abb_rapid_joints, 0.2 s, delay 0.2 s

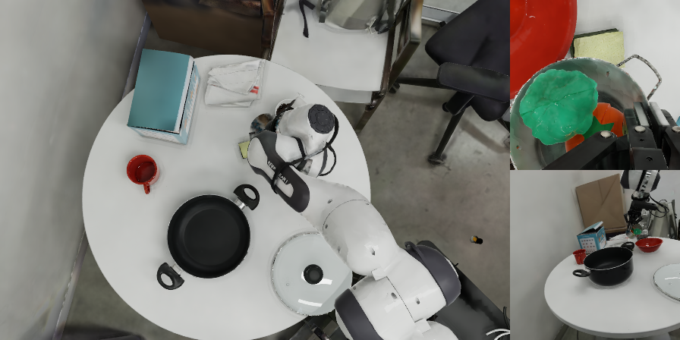R joints -10 48 -7 -91 46 147 -16, 727 -171 157, 34 24 -91, 50 77 39, 6. Camera 519 52 1471, 11 -11 -99, -70 -71 0
MoveAbsJ [-10.0,48.0,-7.5,-90.7,45.9,147.4,-16.5], vmax, fine, tool0;
g_MoveTo 6.3;

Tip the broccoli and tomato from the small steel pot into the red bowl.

MoveAbsJ [-24.4,43.9,7.5,-100.2,58.6,152.4,-56.9], vmax, fine, tool0;
g_MoveTo 0.0;
